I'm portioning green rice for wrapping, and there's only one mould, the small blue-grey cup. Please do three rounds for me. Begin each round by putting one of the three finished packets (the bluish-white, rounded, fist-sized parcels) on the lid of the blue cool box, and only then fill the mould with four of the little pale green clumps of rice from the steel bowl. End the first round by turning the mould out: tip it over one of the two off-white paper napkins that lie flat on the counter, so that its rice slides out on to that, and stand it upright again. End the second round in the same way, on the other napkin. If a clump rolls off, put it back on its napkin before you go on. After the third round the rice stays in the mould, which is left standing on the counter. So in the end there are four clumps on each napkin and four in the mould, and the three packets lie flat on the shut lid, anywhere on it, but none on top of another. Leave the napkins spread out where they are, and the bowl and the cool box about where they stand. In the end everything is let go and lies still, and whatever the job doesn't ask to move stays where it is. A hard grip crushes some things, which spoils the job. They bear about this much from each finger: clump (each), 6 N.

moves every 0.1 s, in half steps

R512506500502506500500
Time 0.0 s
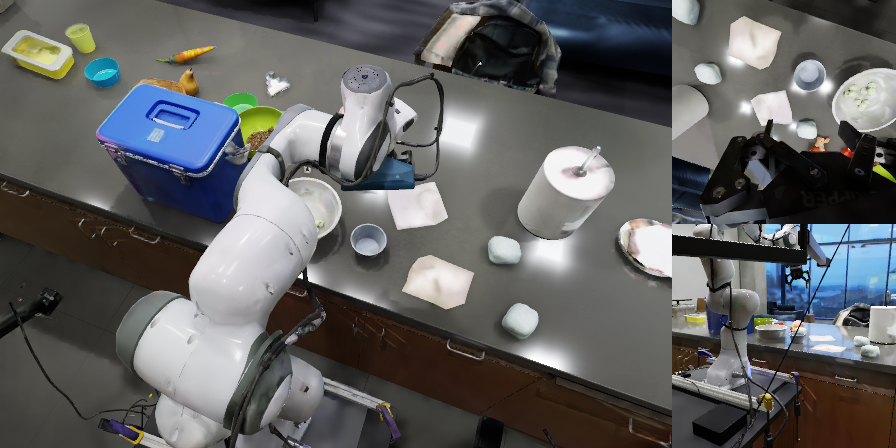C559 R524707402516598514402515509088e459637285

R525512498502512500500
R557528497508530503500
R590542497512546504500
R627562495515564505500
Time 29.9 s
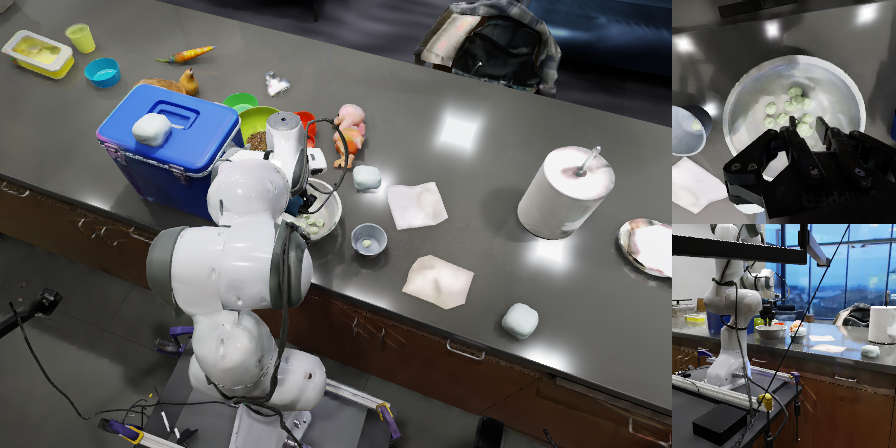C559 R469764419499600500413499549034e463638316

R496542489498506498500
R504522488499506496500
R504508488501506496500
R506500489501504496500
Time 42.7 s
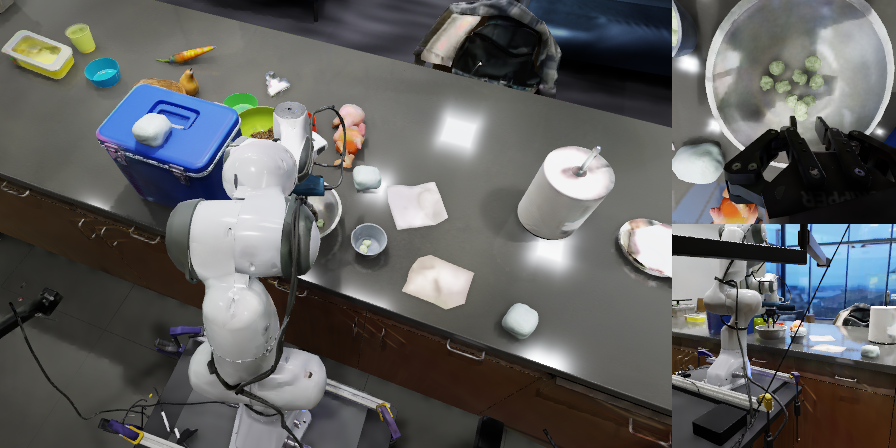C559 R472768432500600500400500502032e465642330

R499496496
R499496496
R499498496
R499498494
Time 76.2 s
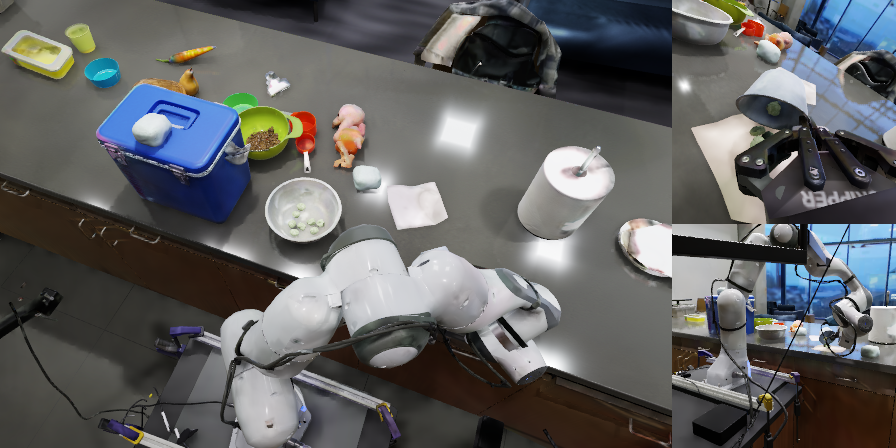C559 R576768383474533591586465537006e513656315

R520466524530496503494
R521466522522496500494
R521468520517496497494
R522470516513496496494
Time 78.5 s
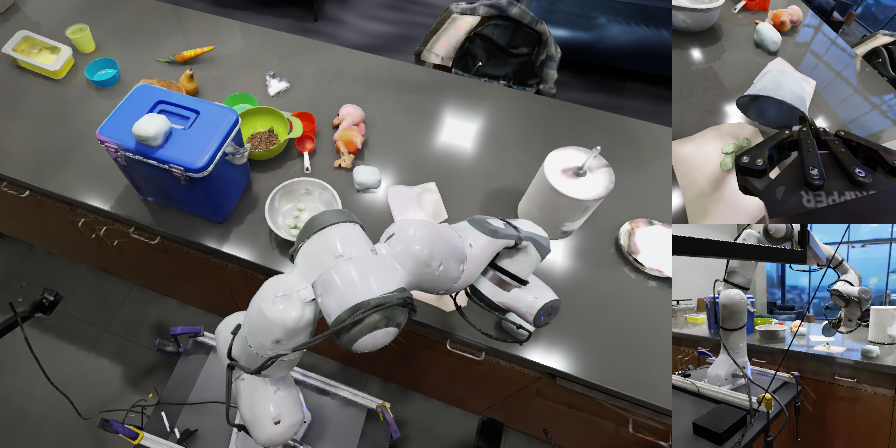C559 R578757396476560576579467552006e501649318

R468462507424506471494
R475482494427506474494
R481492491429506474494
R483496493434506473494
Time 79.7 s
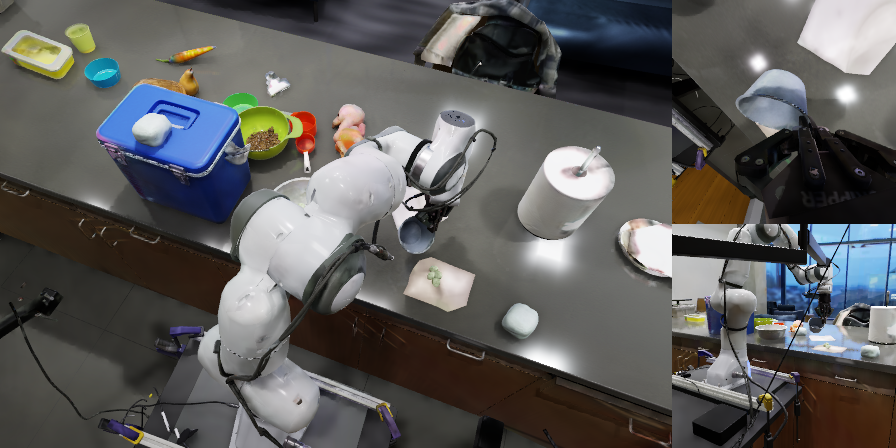C559 R560753398501599484581509558006e484644326

R400524504420562493495
R400528504420560491494
R402528504420558491494
R428528506431552491495
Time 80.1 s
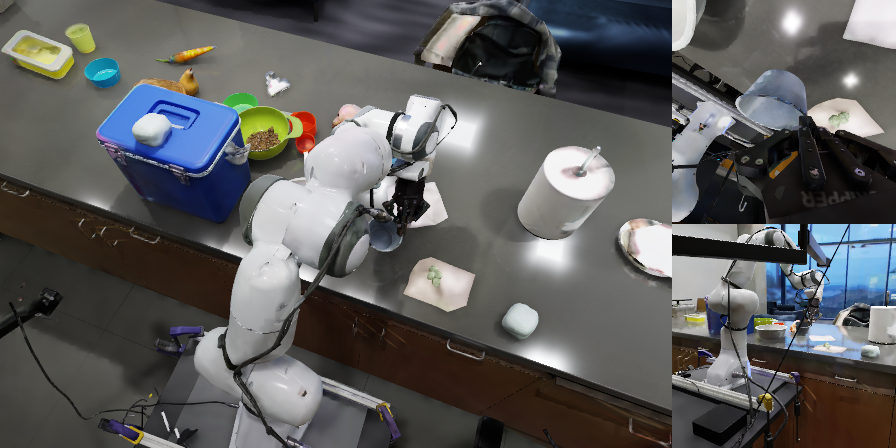C559 R539758396488582444595526518006e486654343

R451526512439546492495
R467536515460532495494
R477542518478518496495
R485552516490510496494
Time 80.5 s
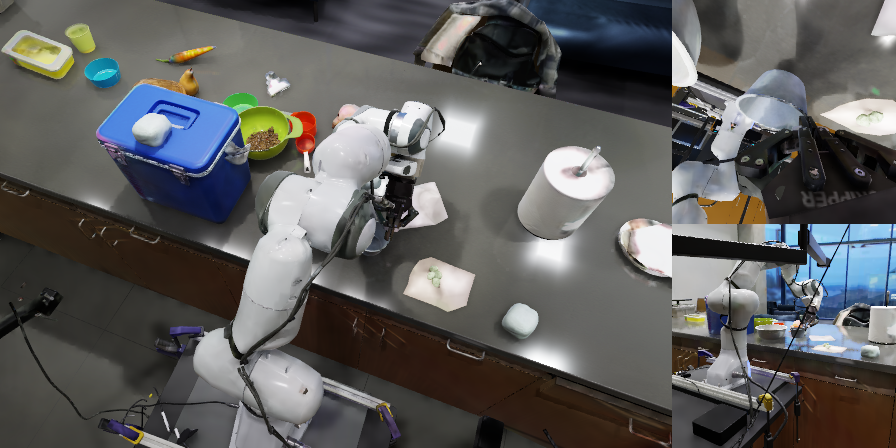C559 R532765396480568430596526498006e489665355

R488552512496506497495
R492546513
R498544514
R502530514505500495495
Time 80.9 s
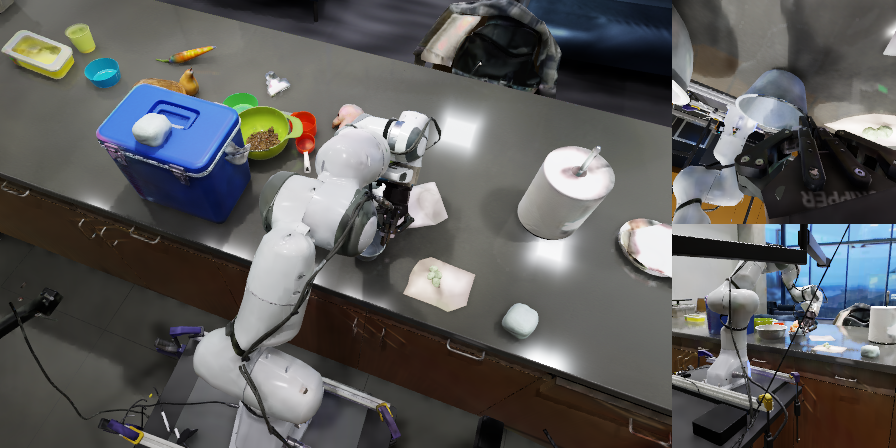C559 R531772396478566429596527496006e490669358

R504518515505500495495
R504508515505500495495
R502506514505500495495
R502506514505500495495
R502506514505500495495
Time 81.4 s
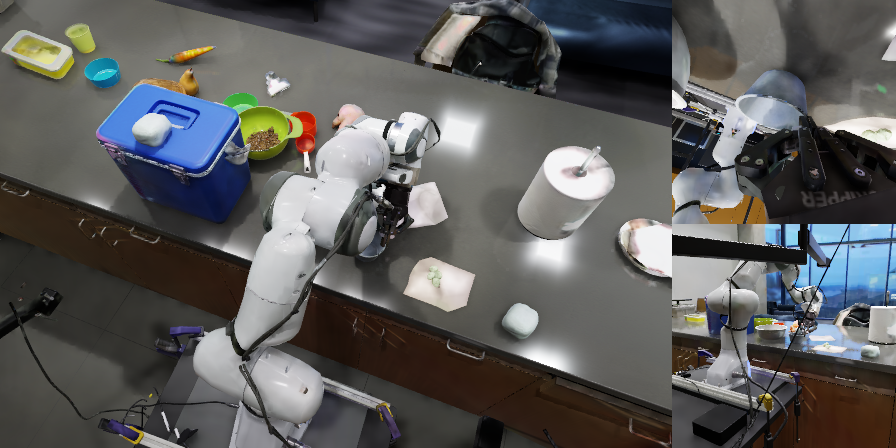C559 R531773396479567429596527496006e490669358

R502506514505500495529
R502506511505502497529
R501506506502502498527
R498500498500500500518
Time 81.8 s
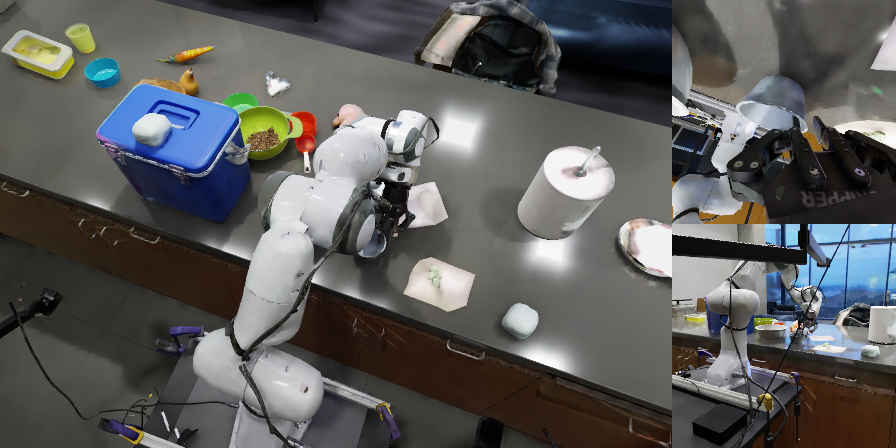C559 R531774399480569431597524496030e489669359

R499498494498500502508
R499498494
R499498494
R499498496
R497498495
R497496495
R499496496
R499496496
R499496496
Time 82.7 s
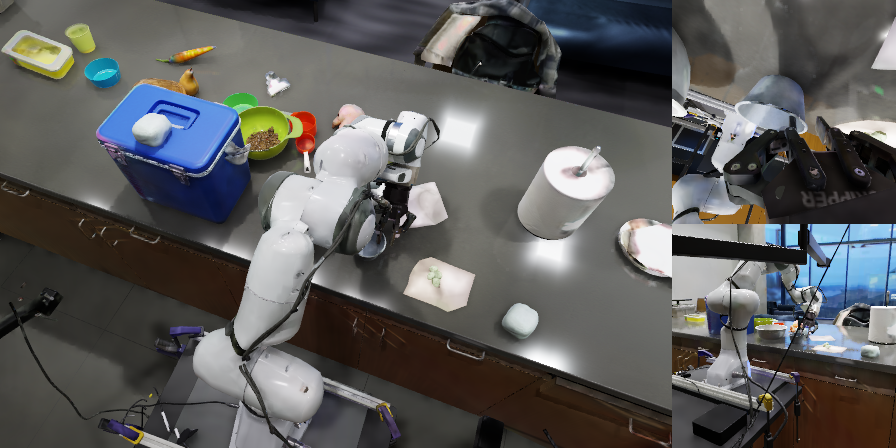C559 R531774398480569430597525496034e489670359

R498496498
hold
hold
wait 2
R502484511
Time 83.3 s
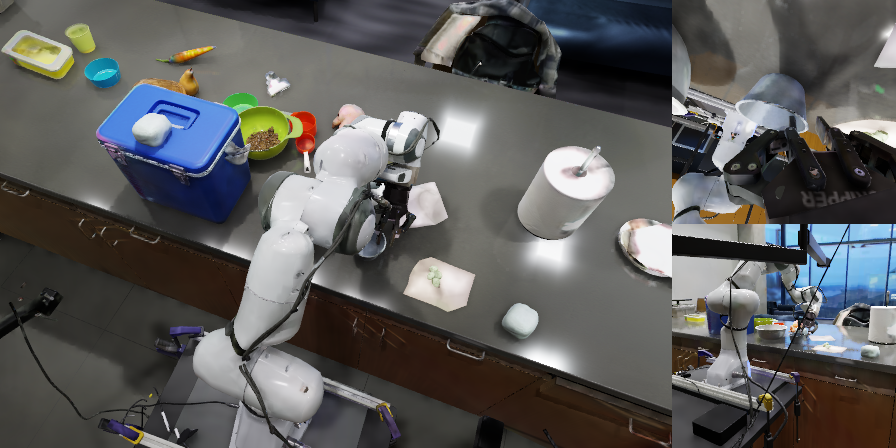C559 R531773398479568430597525496034e489670359

R507470521
R511442534
R513418545
R512406553
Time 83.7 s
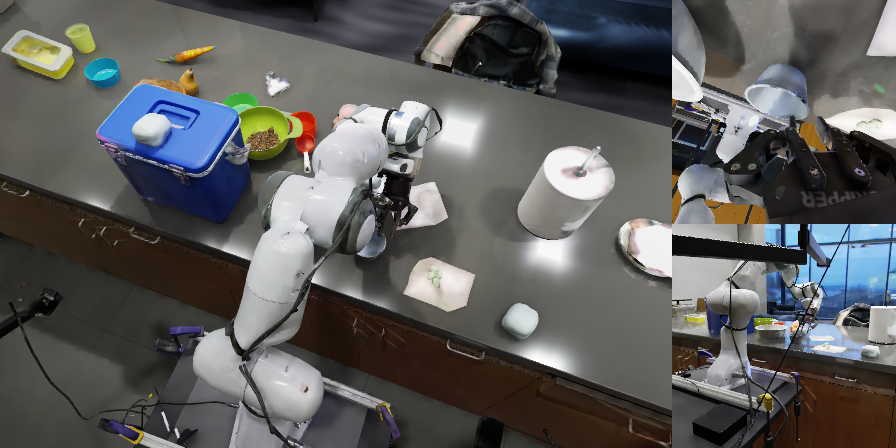C559 R532765401479568429597526496034e489670359

R509402558
R505430558510480500540
R503460555518460501540
R494486558528434501540
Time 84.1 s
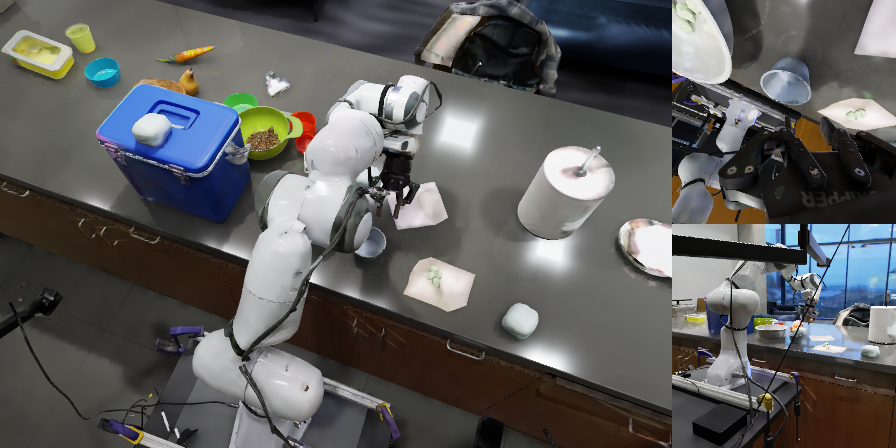C559 R532754409485572432596527508050e487668358

R494494562538414500540
R483496564545404499533
R478492561546398502524
R475490555548396502514
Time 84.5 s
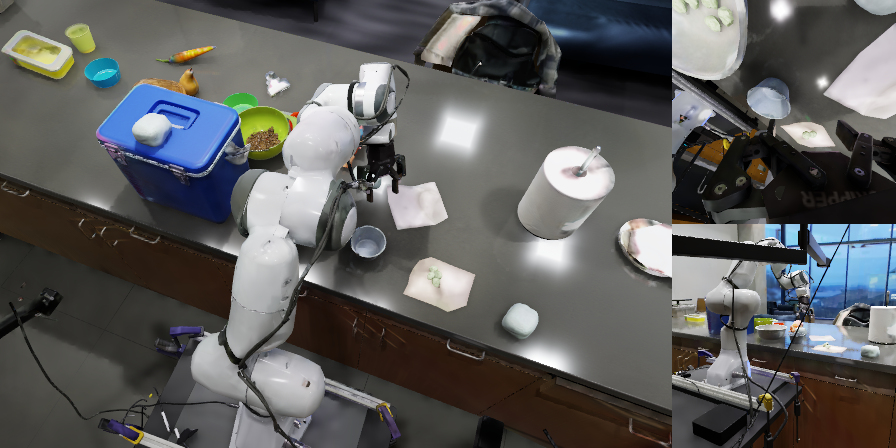C559 R530755424512585449580522555086e480659353

R473492550548394502505
R474494544544402503500
R473496538538410502500
R466496559528414505500
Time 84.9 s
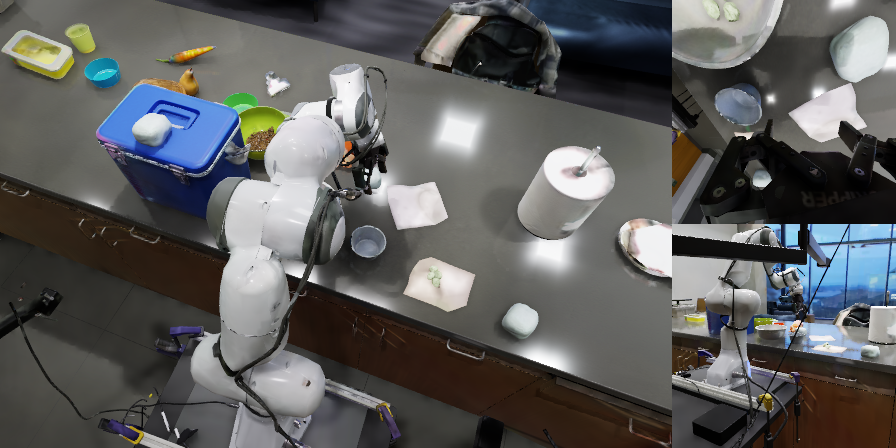C559 R526754433526594476549509587088e475650342

R460498583520416503500
R458500596513414504500
R461506603510414504500
R470518592508430501500
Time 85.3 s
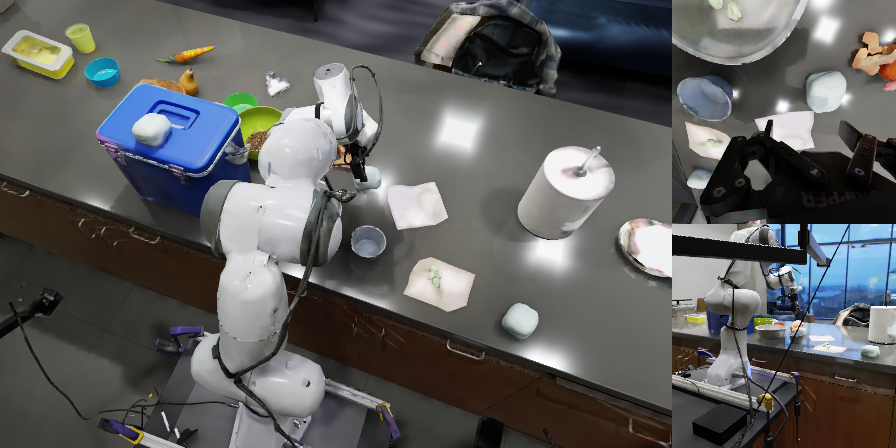C559 R518753447528596497503502600088e474648340

R480530586506448501500
R491538567504468501500
R499544557504482499500
R503532541504490499500
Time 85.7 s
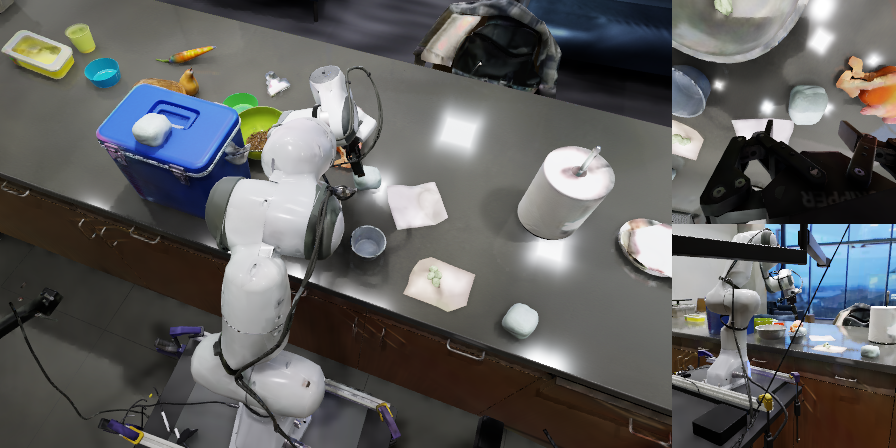C559 R515758454526596502488502599088e474651344

R505520531504494499500
R506508525505494497500
R506500523505496497500
R507498521505496497500
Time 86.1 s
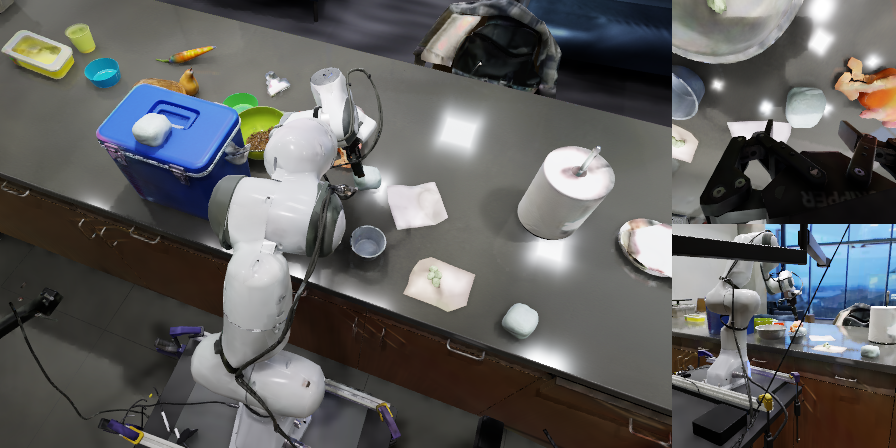C559 R515760456526596502487501599088e475652346

R505500519505496497500
R505502517
R504504511
R503504507
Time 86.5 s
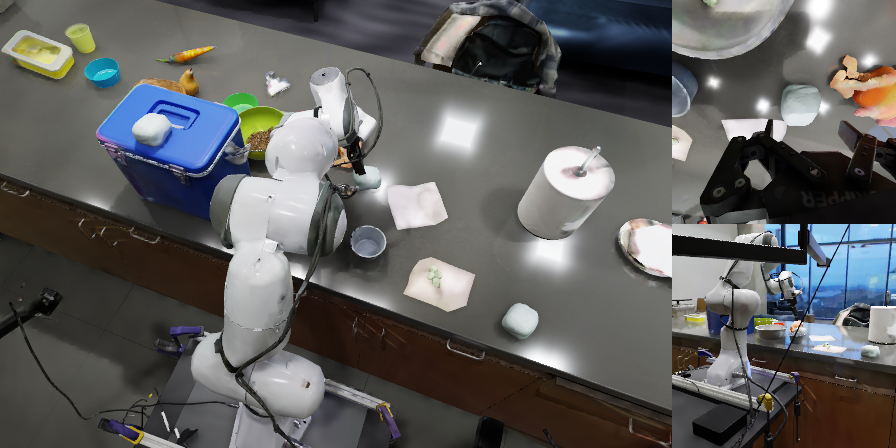C559 R516760458527596504485500599088e475652346

hold
hold
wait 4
R502512498
R506524499500504500500
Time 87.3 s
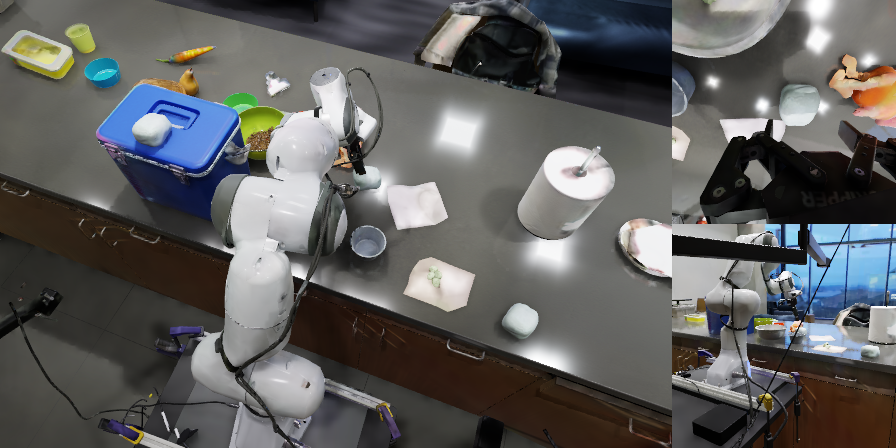C559 R516760458527596504485500599088e476653347

R512552500500506500500
R518574501500510500500
R522582504500508500500
R524582504
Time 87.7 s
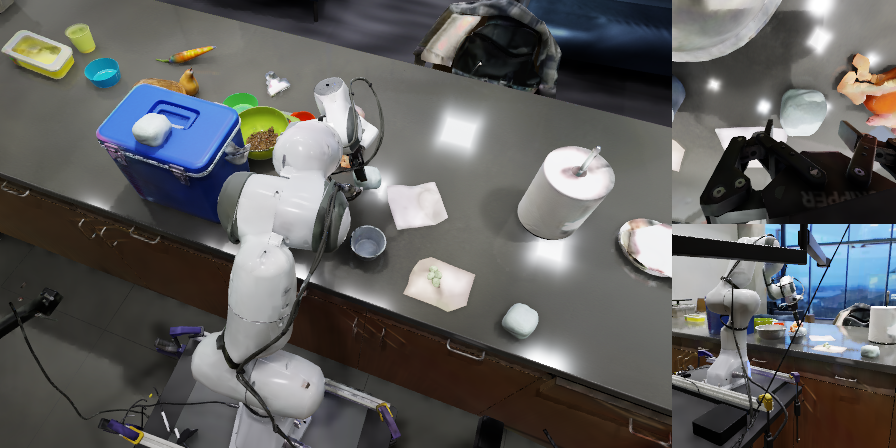C559 R518770458527596503487500599088e477656350

R523574506
R523566506
R521554506
R519542507
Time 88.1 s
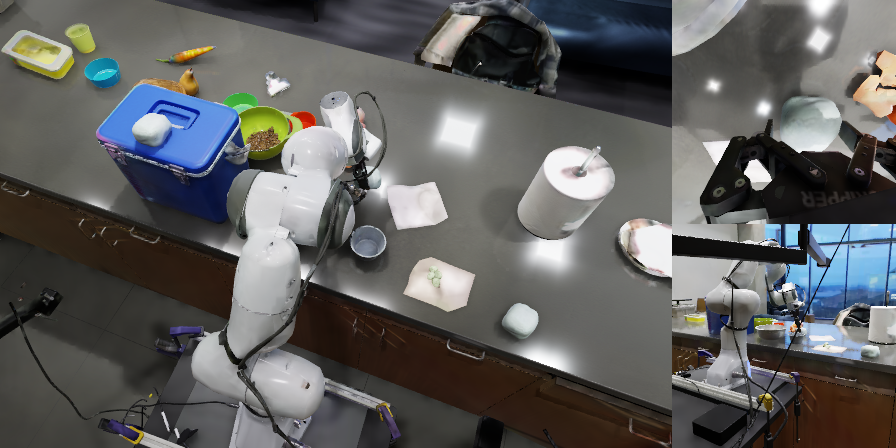C559 R521780458526596503487500599088e479660354

R513524506
R509510506
R508502503
R506498503
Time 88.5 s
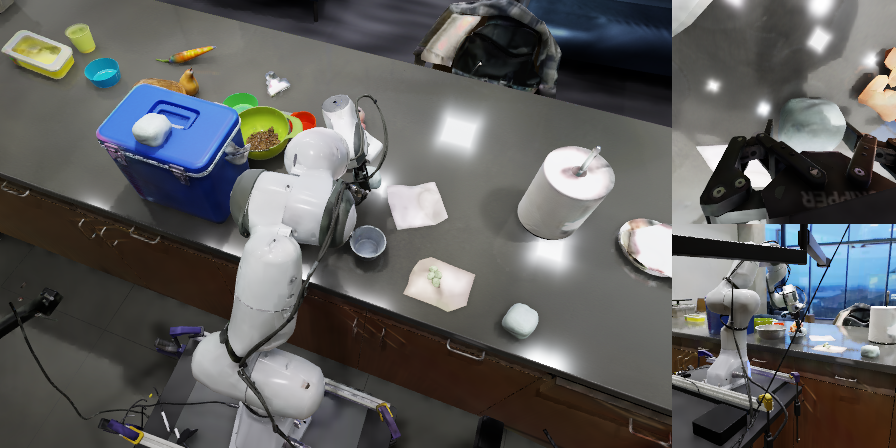C559 R522783459526596503488500599088e480662356

R506500501500502498460
R504500501500502498460
R502502500500502498460
R500502500500502498460
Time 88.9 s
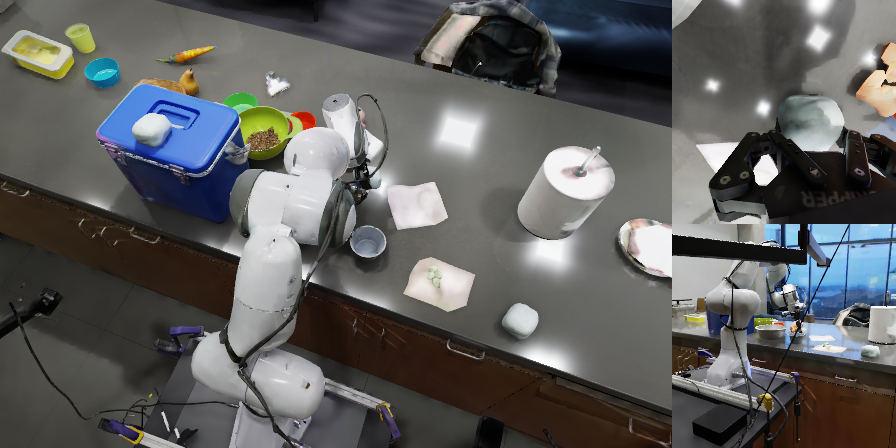C559 R522782459527596504488500599067e480662356

R500506498498502500460
R500506498498500500460
R500506498498500500460
R500506498498500500460
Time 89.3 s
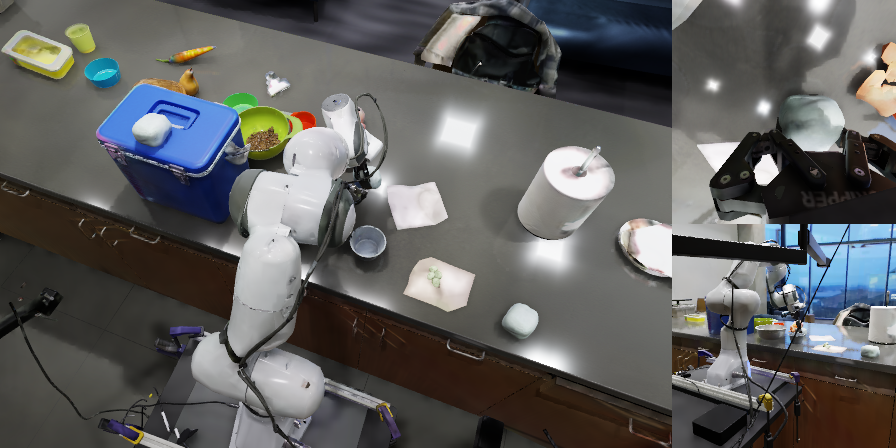C559 R522782459528596504489500599066e479662356

R500506498
R500506498
R500506498
R500506498
R500488498
R500472498
R496422497
R493372495
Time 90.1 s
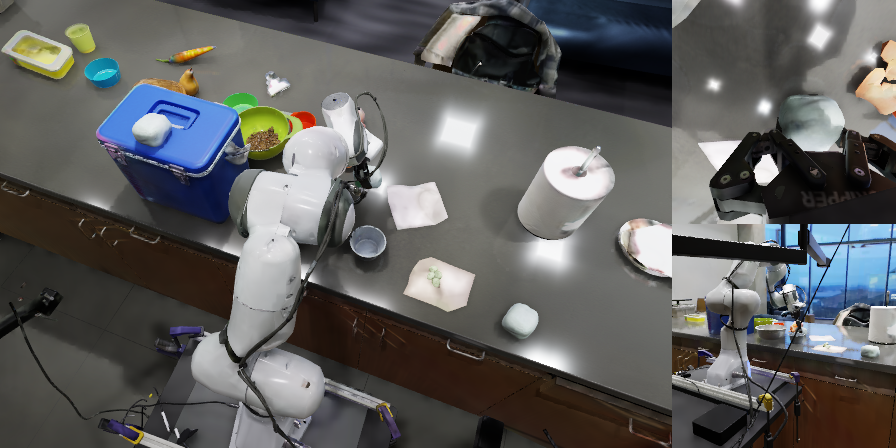C559 R523780459528596503489500599066e479661355

R471336491500494502490
R444318483500488502490
R400320469499474504490
R367330456499464506490
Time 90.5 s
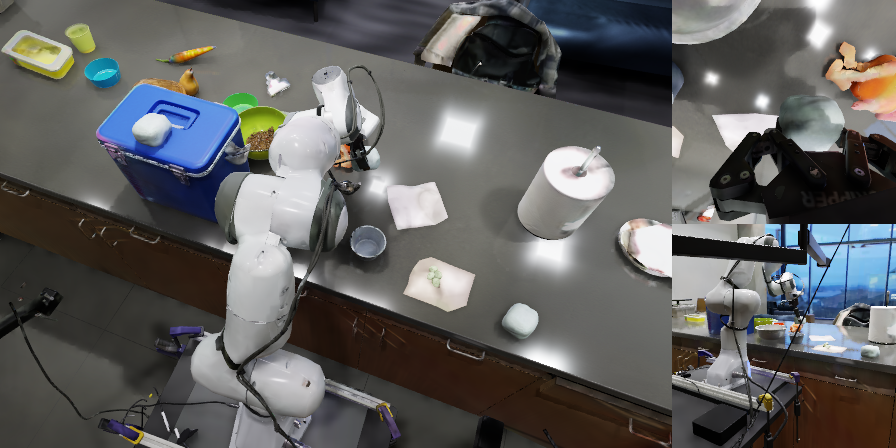C559 R517759462530595505483500599066e475654348

R343344444497458506490
R335354432497454506490
R334358426497454506490
R335362422497452506490
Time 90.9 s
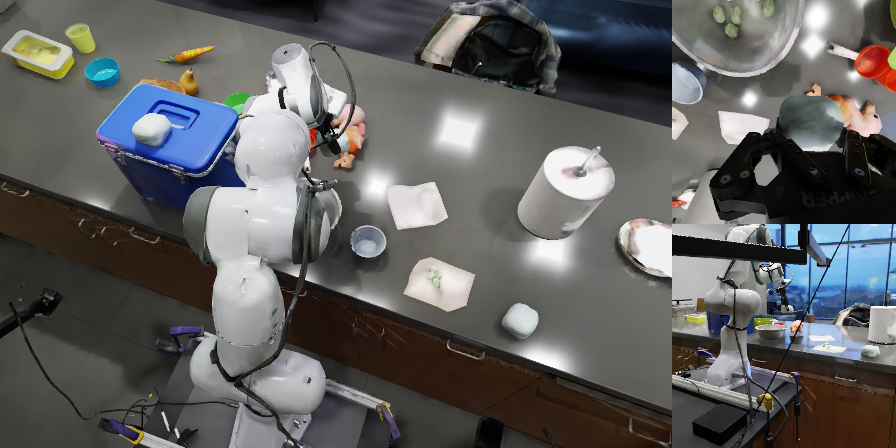C559 R494739459527596511463500593066e468645336

R337366422497452504490
R338368423497452504490
R338374425497450504490
R338378425498450502490
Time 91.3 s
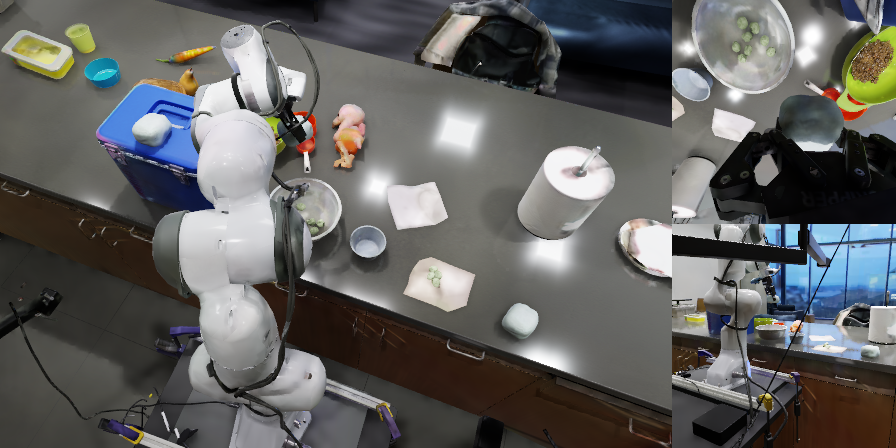C559 R469722454524596517443500582066e462640324

R338384426498450502490
R338388428498450502490
R337392430498448502490
R336390436498448502490
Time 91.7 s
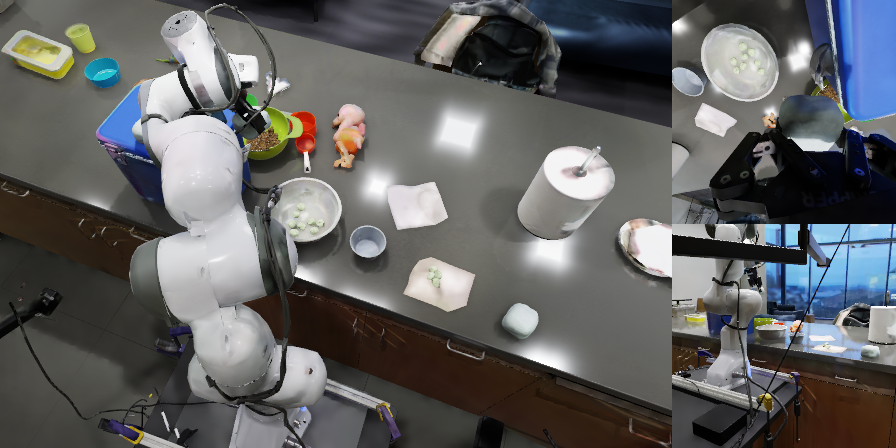C559 R443708447519596522425500566066e458638316

R338394441498448502490
R341396443497448504490
R362414451497452504490
R384428456498456502490
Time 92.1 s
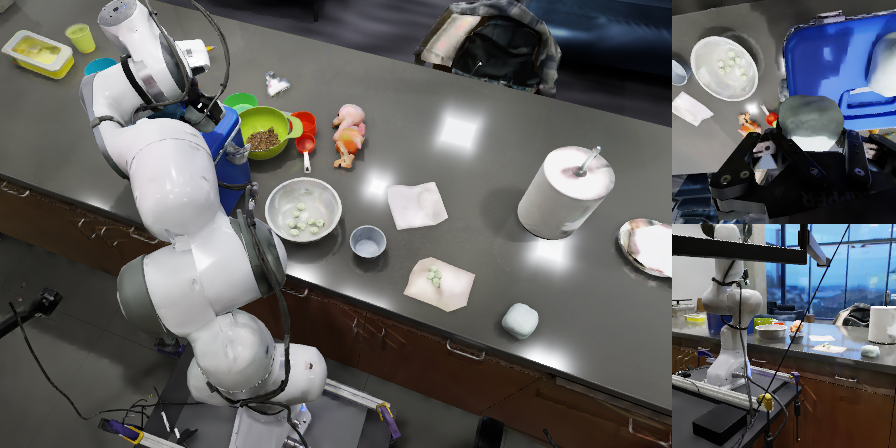C559 R419696441514596526411500546066e455637313

R419466464498468502490
R440498470498478502490
R465530476495486503490
R481550481497490504490
